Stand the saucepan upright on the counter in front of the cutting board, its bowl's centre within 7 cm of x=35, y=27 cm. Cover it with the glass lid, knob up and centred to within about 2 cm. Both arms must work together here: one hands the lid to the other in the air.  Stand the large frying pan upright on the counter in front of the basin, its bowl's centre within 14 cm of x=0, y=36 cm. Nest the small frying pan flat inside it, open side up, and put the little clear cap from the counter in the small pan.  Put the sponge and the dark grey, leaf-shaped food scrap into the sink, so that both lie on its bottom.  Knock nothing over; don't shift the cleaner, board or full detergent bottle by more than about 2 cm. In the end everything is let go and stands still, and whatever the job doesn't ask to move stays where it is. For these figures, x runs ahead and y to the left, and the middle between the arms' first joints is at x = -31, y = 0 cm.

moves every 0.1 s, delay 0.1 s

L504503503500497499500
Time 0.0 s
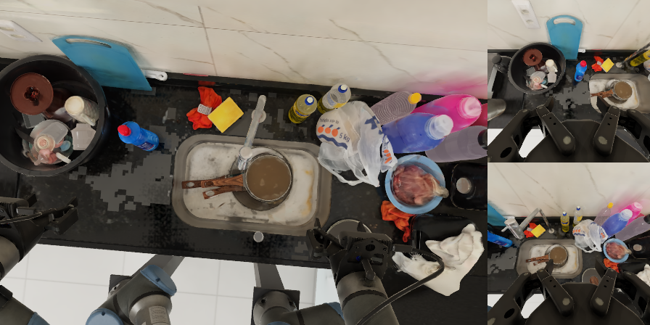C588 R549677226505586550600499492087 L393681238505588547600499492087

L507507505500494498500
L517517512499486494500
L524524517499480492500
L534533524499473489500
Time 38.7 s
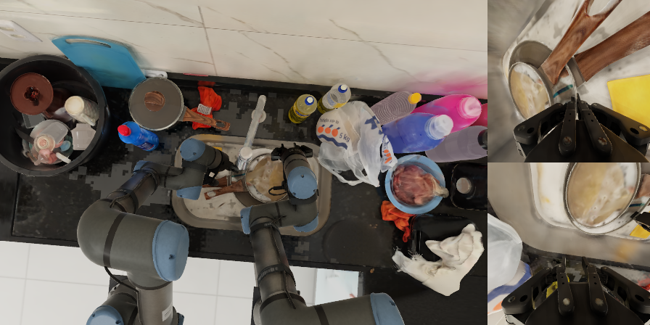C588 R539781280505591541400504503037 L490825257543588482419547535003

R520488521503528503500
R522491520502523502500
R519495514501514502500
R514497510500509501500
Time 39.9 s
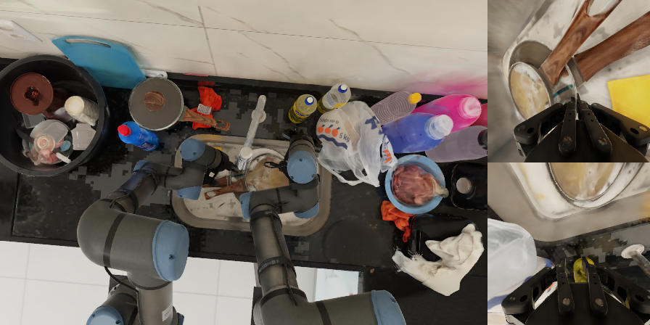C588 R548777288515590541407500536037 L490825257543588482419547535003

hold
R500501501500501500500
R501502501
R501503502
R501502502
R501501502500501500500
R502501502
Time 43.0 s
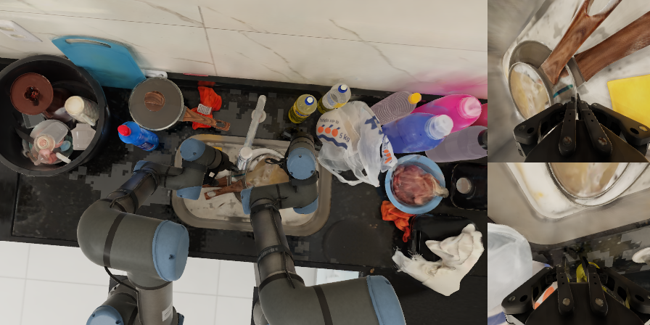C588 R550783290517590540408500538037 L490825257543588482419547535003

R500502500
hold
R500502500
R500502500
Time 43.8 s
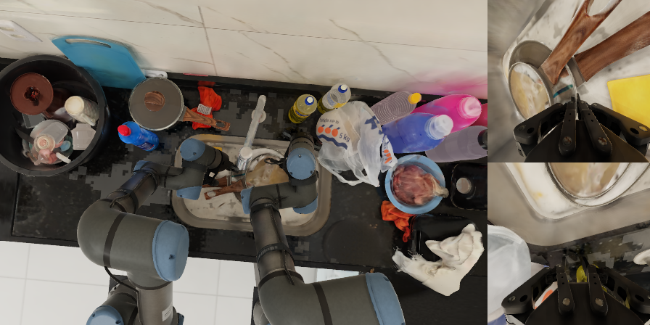C588 R550785290517590540408500538037 L490825257543588482419547535003

hold
R500502500
hold
R500502500
R500502500
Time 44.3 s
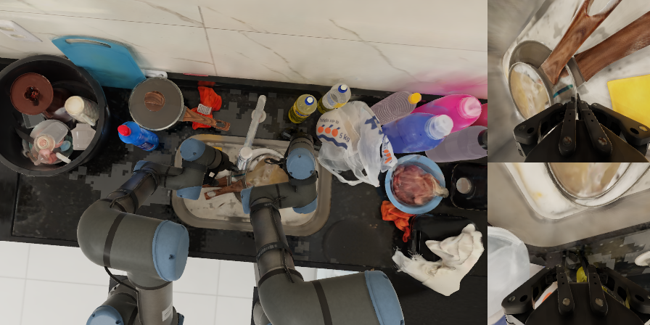C588 R550785290517590540408500538037 L490825257543588482419547535003

hold
R500502500
R500500500
hold
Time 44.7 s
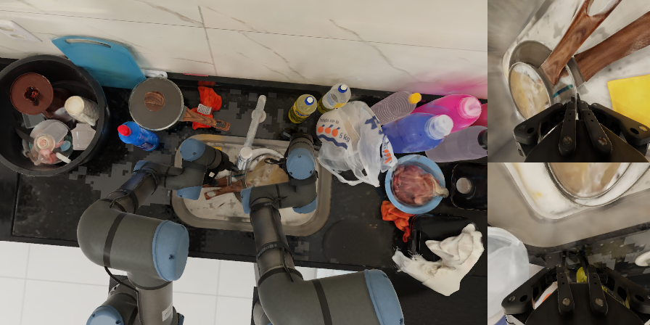C588 R550786290517590541408500538037 L490825257543588482419547535003

hold
R500499499
R500498499
R500497500
R500497500
R500496501
R500495502
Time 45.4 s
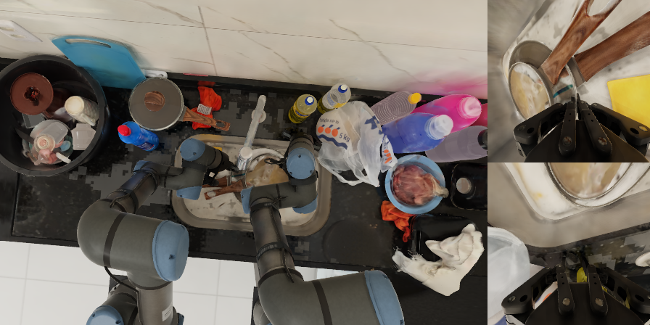C588 R550785290517590540408501538037 L490825257543588482419547535003

R500496501
R500497501
R499498501501500500463
R499498501501500500463
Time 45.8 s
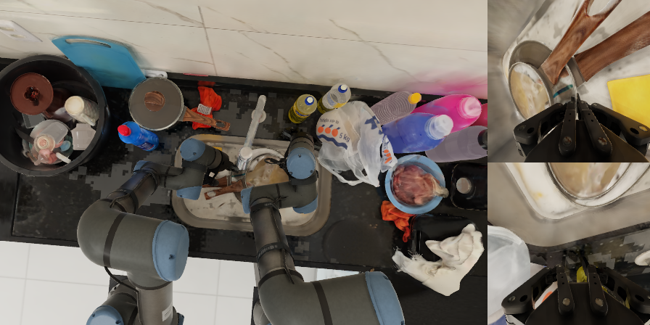C588 R550785290517590540408500538037 L490825257543588482419547535003

R500498500500500500463
R500499500500500500480
R500499500500500500482
R500499501501500500482
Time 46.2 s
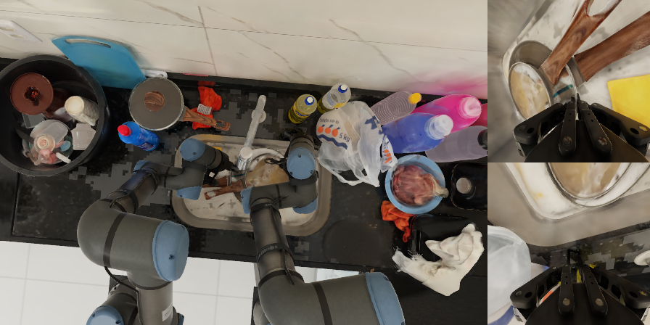C588 R550785290517590540408500538017 L490825257543588482419547535003

R500500500500500500482
hold
hold
hold
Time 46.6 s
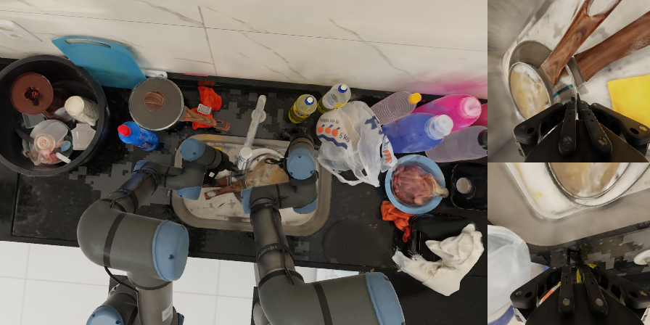C588 R550785290517590540408500538017 L490825257543588482419547535003

hold
R499494499 L501493498
R498488498 L503485497
R496479496 L506471495499500499497
R495476494 L508462495499500498497
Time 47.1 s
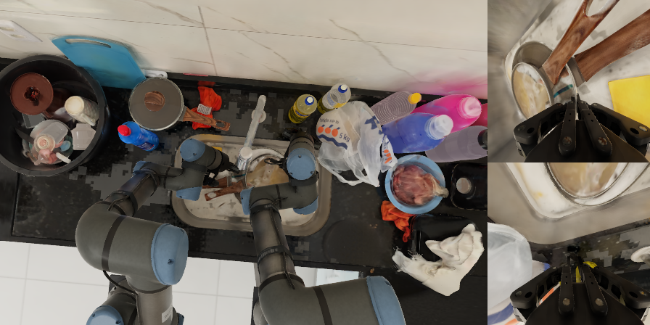C588 R549781290517590541407500538017 L491821256543588481419547535003

R495478494 L509452495498500496497
R496483495 L509449495498500496497
R498491497 L509443495499500495497
R499496498 L508441495499499496497
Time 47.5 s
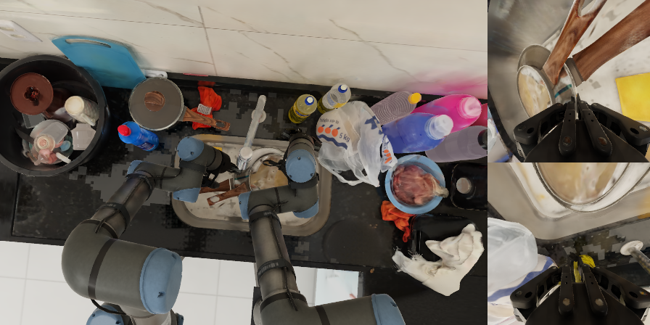C588 R547774288517590541407500538017 L494806254547586479421551534004

L507438496499500497497
L505440498
L504447499
L503455499
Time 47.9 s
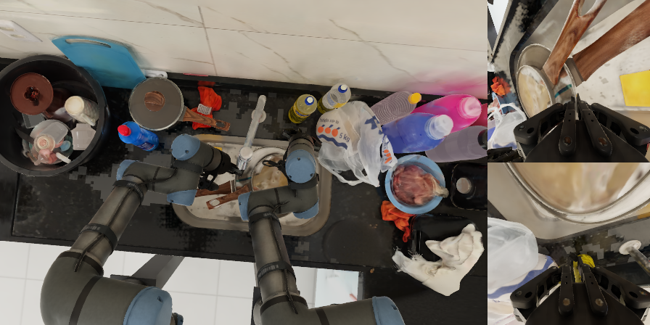C588 R547774288517590541407500538017 L496783253549584478422554533004

L502470500
L502479500
L502491500
L502494500
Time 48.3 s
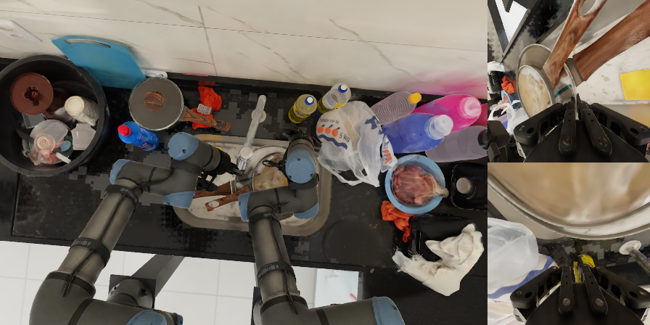C588 R547774288517590541408500538017 L496775253549584478422554533004

L501498501
L501498500
L501498500
L501498500
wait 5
L493500499500499499497
L487499497
L467499493
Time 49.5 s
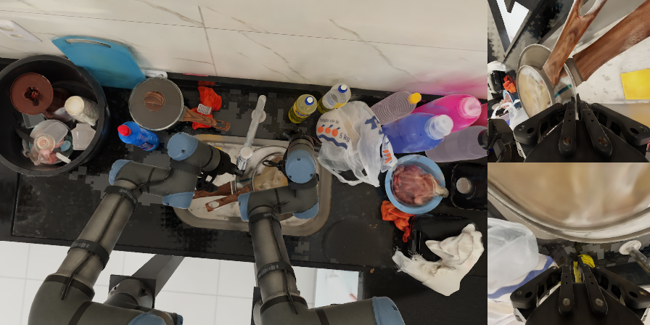C588 R547774288517590541408500538017 L494774252550584479423554533004

L453499489500499500497
L435499485500498500497
L430499484500497500497
R499501494 L426498483
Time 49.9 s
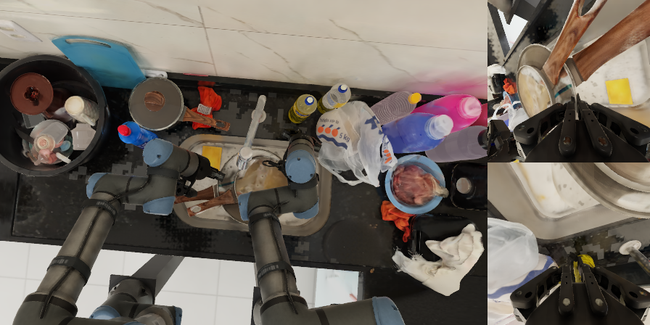C588 R547774288517590541408500538017 L474773248551584480422555531004

R497502489 L426499483500497501497
R493507476499500500490 L426499482
R490512469498500501490 L426499482500497500497
R488522463496500502490 L426499482
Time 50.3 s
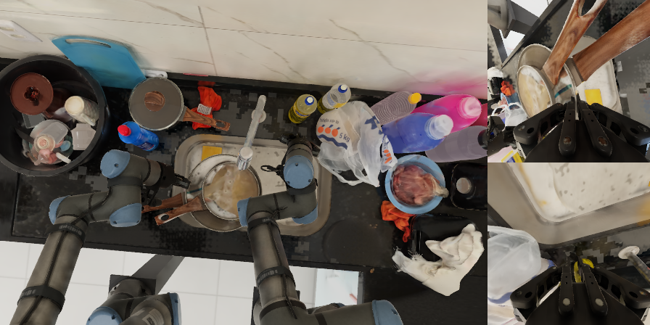C588 R545776280517590539408501538017 L448772242551584482421554529004

R488527466495500503490 L426499482499497500497
R488537470493500503490 L426500481
R488543473491500504490 L426500481499497500497
R490551480490500504490 L426500481
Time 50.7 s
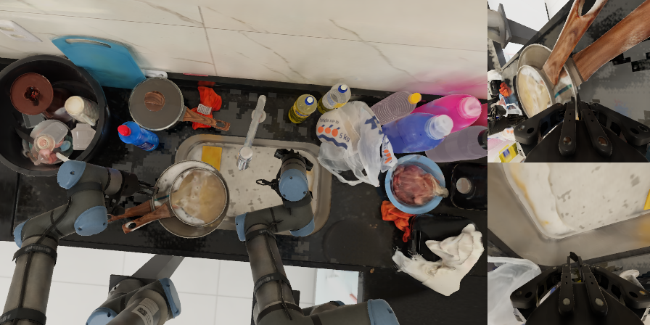C588 R541788269513594532408500538017 L421772236552584483420554527004

R492554484491500504490 L426500481500497500497
R495558488493500503490 L427500481
R496558490494500503490 L428500482500497500497
R497554494496500502490 L434504484
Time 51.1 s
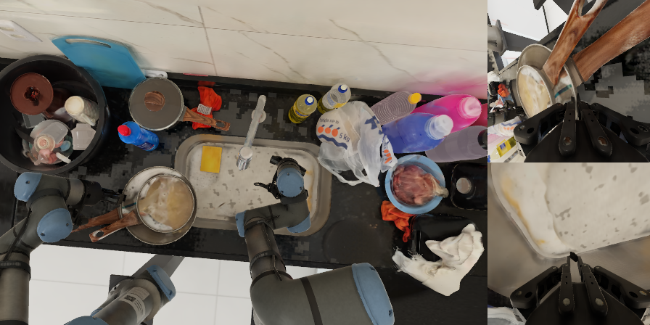C588 R539808264509597523407500538017 L394771230552584485420554525004

R498549496 L440508486499498500497
R499538498 L453513489
R500530499 L461515492
R500520500 L477518495
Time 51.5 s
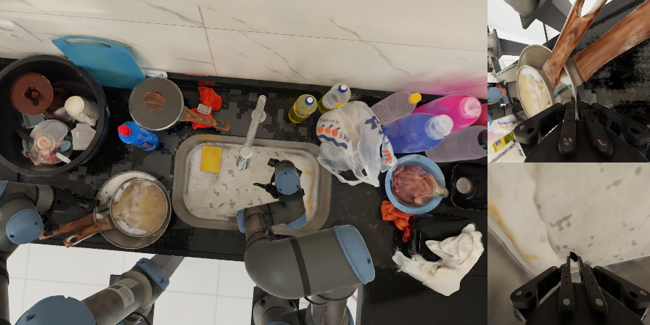C588 R538823263508597521407500538017 L375775226552584485419554523004

R500515500 L486518497500499500497
R500508500 L497516498
R500504500 L499514497
L501508498
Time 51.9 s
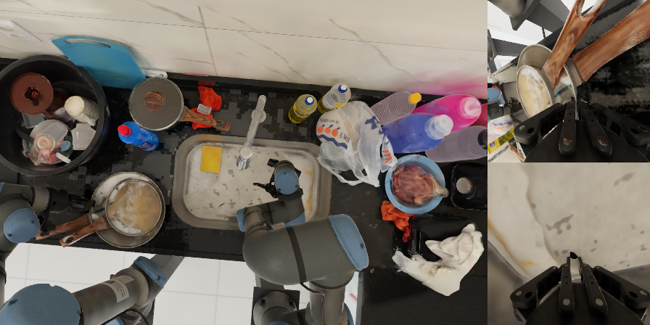C588 R538826263508597521408500538017 L372780226552584486419554522004

L501505498
L500502498
L500502498
L500501498
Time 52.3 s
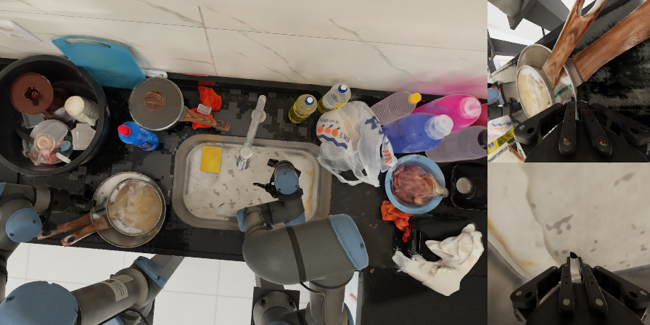C588 R538827263508597521407500538017 L372781226552584486419554522004

L501501498
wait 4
R500502501 L500501500
R500503500
R500503500500500500518 L500501500500500500528
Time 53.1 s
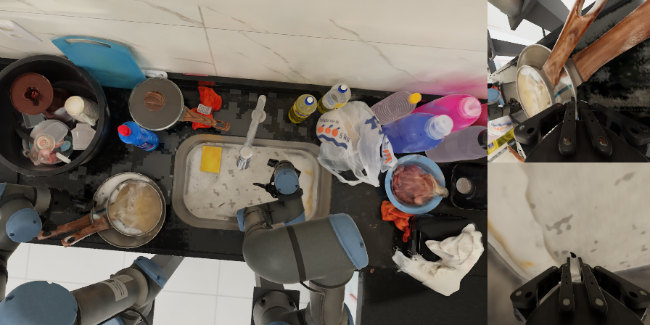C588 R538827263508597521407500538017 L372782225552584486419554522004

R500501500500500500518 L500500500500500500528
R500500499500500500518 L499500500500500500527
R500499500500500500511 L499500501500500500515
R500492499 L495494502
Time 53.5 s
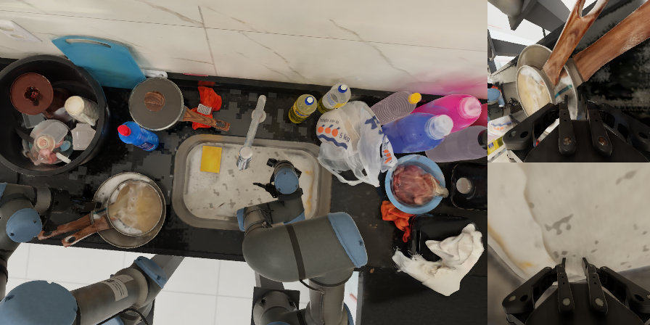C588 R538827263508597521407500538035 L372782225552584486419554522030

R499485500 L492487503
R499466498 L486474503
R499453497 L483465504
R499438494 L484455503
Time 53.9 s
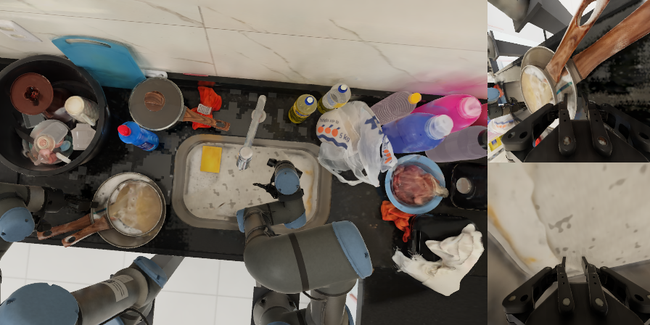C588 R538818262508598521407500538035 L368774226553584486419555522031

R499435492 L488452501
R499432489 L492451499
R499432488 L494453498
R499440489 L497466498
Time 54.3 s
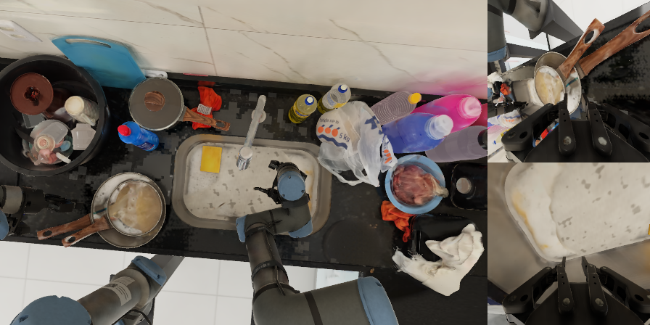C588 R538794258508598521407500538035 L364757226553584486419555522031

R499449490 L498477499
R500467493 L499491499
R500477495 L499495500
R500490498
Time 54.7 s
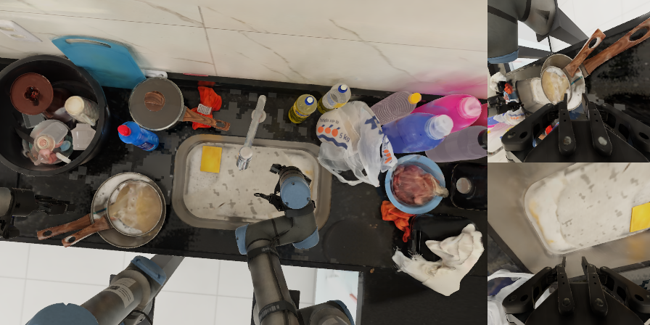C588 R538780255508598520407500538035 L364751226552584486419554522031

R500495500
hold
hold
hold
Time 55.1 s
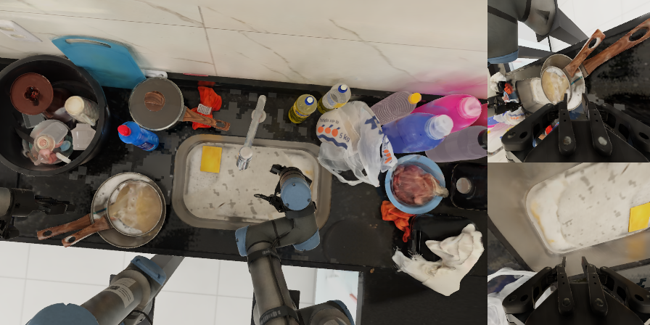C588 R538779255508598521407500538035 L364751226552584486419554522031

hold
hold
hold
hold
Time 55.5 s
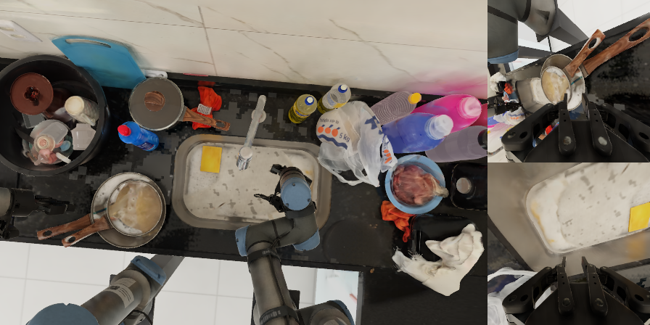C588 R538779255508597521407500538035 L364751226552584486419554522031

hold
hold
hold
hold
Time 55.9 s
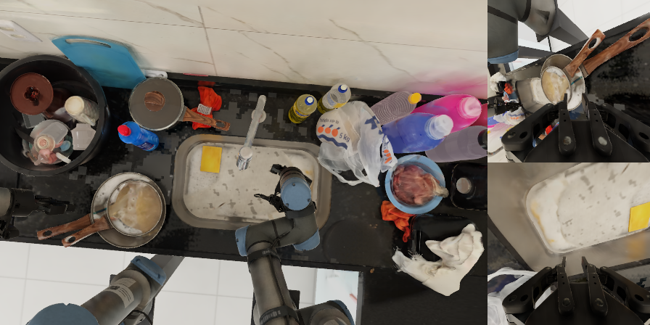C588 R538779255508597521407500538035 L364751226552584486419554522031

hold
hold
hold
hold
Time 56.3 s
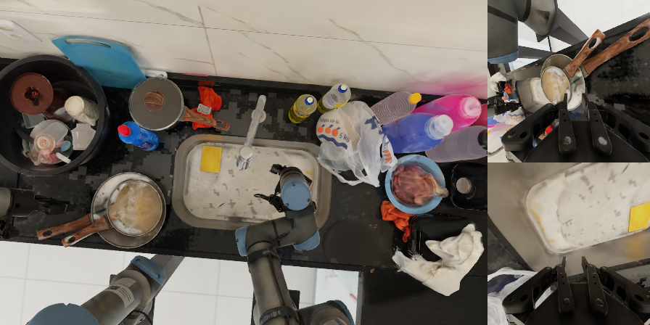C588 R538779255508597521407500538035 L364751226552584486419554522031

done
